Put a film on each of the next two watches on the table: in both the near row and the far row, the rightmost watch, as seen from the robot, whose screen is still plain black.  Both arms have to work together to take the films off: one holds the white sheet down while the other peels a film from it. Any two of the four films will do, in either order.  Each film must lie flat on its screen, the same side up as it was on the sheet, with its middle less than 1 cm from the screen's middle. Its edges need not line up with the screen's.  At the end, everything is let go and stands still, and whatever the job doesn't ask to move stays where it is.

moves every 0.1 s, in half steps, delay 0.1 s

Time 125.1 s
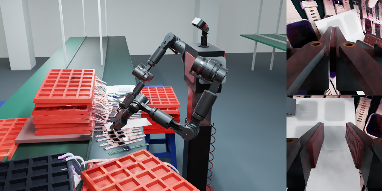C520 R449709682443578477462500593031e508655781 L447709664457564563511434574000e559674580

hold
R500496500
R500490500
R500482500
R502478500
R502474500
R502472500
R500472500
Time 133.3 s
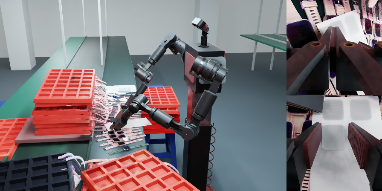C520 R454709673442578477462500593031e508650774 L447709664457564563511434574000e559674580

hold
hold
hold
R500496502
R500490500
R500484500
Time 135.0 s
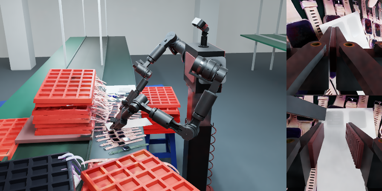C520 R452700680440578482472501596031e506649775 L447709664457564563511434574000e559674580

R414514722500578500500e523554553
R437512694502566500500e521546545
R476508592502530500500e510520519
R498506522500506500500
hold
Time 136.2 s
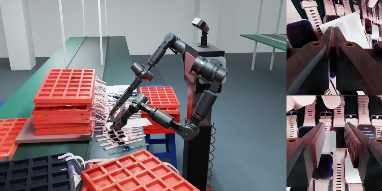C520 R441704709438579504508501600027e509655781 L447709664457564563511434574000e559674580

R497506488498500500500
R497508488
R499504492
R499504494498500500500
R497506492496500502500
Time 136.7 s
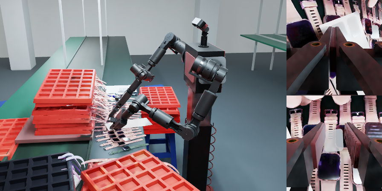C520 R441705706438579503508503600027e509655780 L447709664457564563511434574000e559674580

R497508492
R498506496
R500508498
R500508498
R500508500e493496505
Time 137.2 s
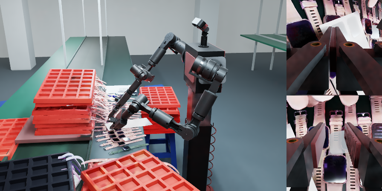C520 R440706705438578501508504600027e510655780 L447709664457564563511434574000e559674580

R500506500e491496505
R498504500
R498504502
R500504502
R500504502
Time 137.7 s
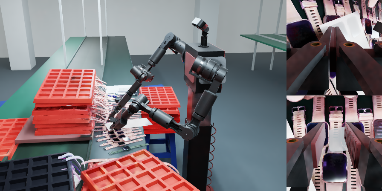C520 R441708705438578502508504600027e509655780 L447709664457564563511434574000e559674580

R500506502
R500504502
R500504504
R498504504
R497502506
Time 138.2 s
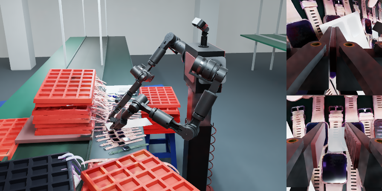C520 R440709705438578501508504600027e509655781 L447709664457564563511434574000e559674580

R499500506
R500500504
R498500504
R497500506
R499500506
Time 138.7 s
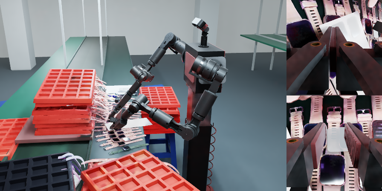C520 R440709706438578501508505600027e509655782 L447709664457564563511434574000e559674580

hold
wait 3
R500502504
R499502506
R499500506
R499500506
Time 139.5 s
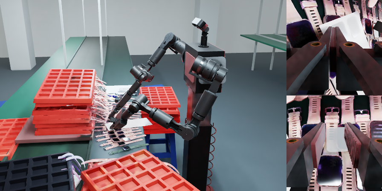C520 R440709707437578501508505600027e509656783 L447709664457564563511434574000e559674580

R497500506
R497500508
R499500506
R500500504
R500500504
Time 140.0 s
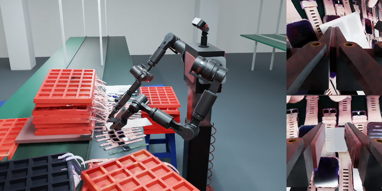C520 R439709708437578501508505600027e509656784 L447709664457564563511434574000e559674580

R499500506
R499500506
R500500504
R497500506
R500500504
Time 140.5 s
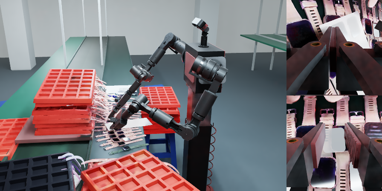C520 R439709709437578501508505600027e508656785 L447709664457564563511434574000e559674580

R500500504
R500500504
R499500506
R499500506
hold
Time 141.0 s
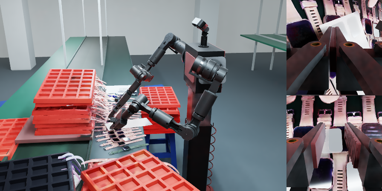C520 R439709710437578501508505600027e508657786 L447709664457564563511434574000e559674580

hold
hold
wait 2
R500496498500500498515
R500494498502500498515
R500494496506500501511
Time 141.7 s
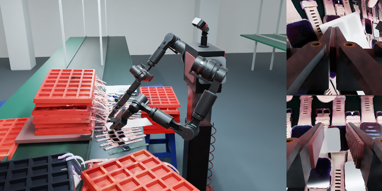C520 R439709711438579502508504600039e508656785 L447709664457564563511434574000e559674580

R499496494508500501500
R501498492506500499500
R501498494506500499500
R500498496
R500498496506500501500
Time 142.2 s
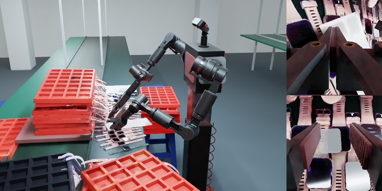C520 R439708710439579506508498600041e508654781 L447709664457564563511434574000e559674580

R500500496508500501500
R501498494506500501500
R501498494506500499500
R500500496506500499500
R501500494506500501500
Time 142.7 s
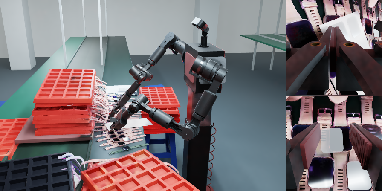C520 R439708709439579511508492599041e508652776 L447709664457564563511434574000e559674580

R501500494508500501500
R500500496508500499500
Re493486491
Re492492501
hold
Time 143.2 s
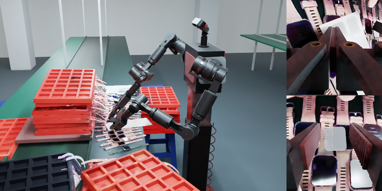C520 R440708708439578514507487599041e508649772 L447709664457564563511434574000e559674580

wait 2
R500502502
R502506504
R502506504
R499506506
R500504504
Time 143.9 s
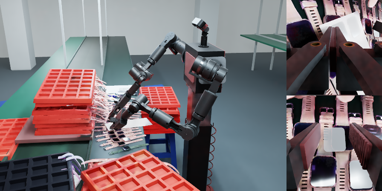C520 R440709708439578515508487599041e507649773 L447709664457564563511434574000e559674580

R500504502
R502504504
R502504504e491496511
R502502504e489496511
R501502506
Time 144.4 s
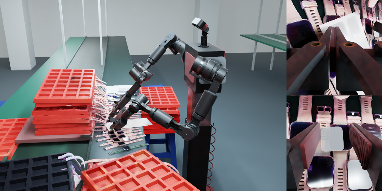C520 R440709709439578514508488599041e506649774 L447709664457564563511434574000e559674580

R500502504
R500502504
R502500504
R501500506
R501500506
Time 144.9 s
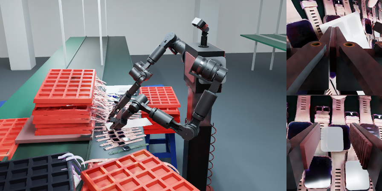C520 R440709710439578514508488599041e506649775 L447709664457564563511434574000e559674580

R500500504
R500500504
R502500504
R502500504
R500502504
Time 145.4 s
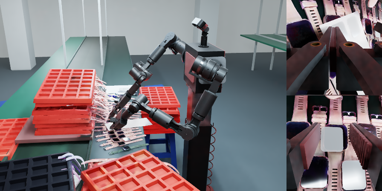C520 R440709711439578514508488599041e506650776 L447709664457564563511434574000e559674580

hold
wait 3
R500496498 L500498502
R501494494 L500494500
R501488494 L500488500
R502482498 L500484500
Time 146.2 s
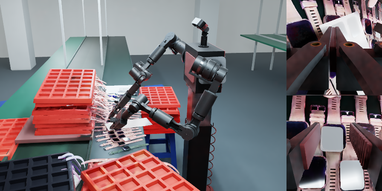C520 R440709712439578515508487599041e505649776 L447708664457564563511434574000e559674580

R508480497 L505482492
R515478496 L510482485
R511484495 L507488489
R513484495498500500540 L507490489500500500540
R517482496500500500540 L510484485500500500540
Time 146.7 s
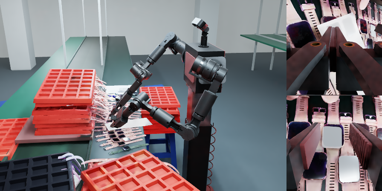C520 R443704711439578515508487599051e505648775 L449704662457564564511434574006e559673578

R519480494500500500534 L512482481500500500540
R519478494500500500515 L512482481500500500540
R517476494500500500505 L512482481500500500540
R517476494 L512482481500500500534
R517478494e492488497 L512484481500500500518
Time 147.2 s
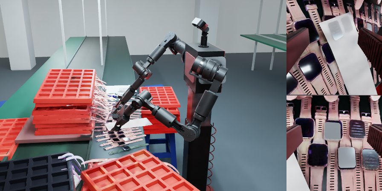C520 R447699710440578515508487599084e505647773 L452699657457564564511434574080e560673575

R519478494e490488497 L510484481500500500506
R510486497 L505490488
R502496498 L502496496
hold
hold
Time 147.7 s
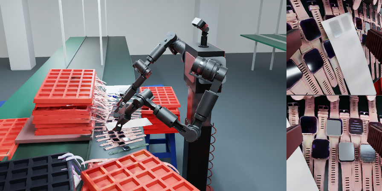C520 R450696709440578515508487599084e504645772 L453697655457564564512434574085e561672573

hold
hold
hold
hold
hold
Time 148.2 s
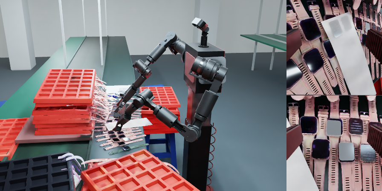C520 R450696709440578515508487599084e504645772 L454697655457564564511434574085e561672573

hold
hold
hold
hold
hold
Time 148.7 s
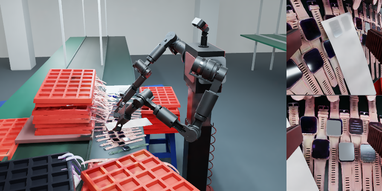C520 R450696709440578515508487599084e504645772 L454697655457564564511434574085e561672573

done
